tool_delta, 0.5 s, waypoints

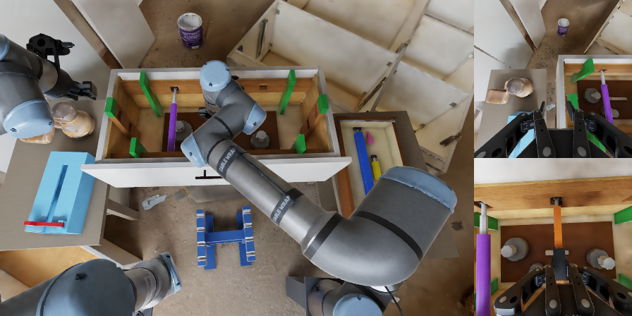R -46 774 456, -1 98 18, 100 0 3, 25. L -445 622 441, -1 94 34, 100 0 4, 52. Camera 1476, 2 93 37, 100 -2 0

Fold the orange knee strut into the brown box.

R505500467500499500475 L500500500500500500501
